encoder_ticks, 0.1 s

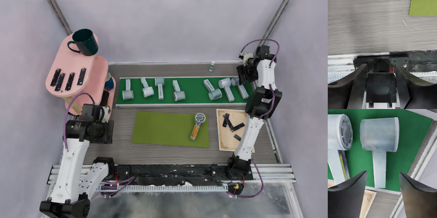R joints -17 138 133 -65 -9 -33, 503 -451 109, 39 5 -92, 28 -96 6, 54. L joints -4 46 58 -81 -1 -2, 116 298 185, 34 -2 -94, -5 -100 0, 46. Camera -166 16 966, 49 2 -87, 0 -100 -2
1850,3614,3566,1311,1945,1677,54,1999,2573,2703,1123,2042,2028,46

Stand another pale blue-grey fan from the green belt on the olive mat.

1852,3620,3501,1386,1941,1682,55,1999,2573,2703,1123,2042,2028,46
